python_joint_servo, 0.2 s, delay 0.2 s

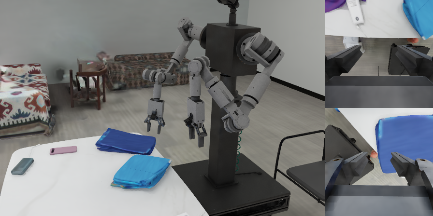R joints 142 -104 -107 -60 6 106 -11, 400 -75 121, 7 -6 -100, 79 -61 9, 53. L joints 50 68 -83 -109 -50 140 -50, 385 485 297, -5 2 -100, 1 -100 -2, 74. Camera 982 1677 946, -32 -88 -34, -94 34 0
right.servo_j([2.471, -1.812, -1.864, -1.048, 0.108, 1.857, -0.189])
right.gripper.move(0.053)
left.servo_j([0.874, 1.179, -1.442, -1.908, -0.864, 2.440, -0.881])
left.gripper.move(0.074)

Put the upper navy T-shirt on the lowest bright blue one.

right.servo_j([2.440, -1.800, -1.881, -0.987, 0.109, 1.765, -0.191])
right.gripper.move(0.055)
left.servo_j([0.879, 1.182, -1.440, -1.911, -0.863, 2.440, -0.883])
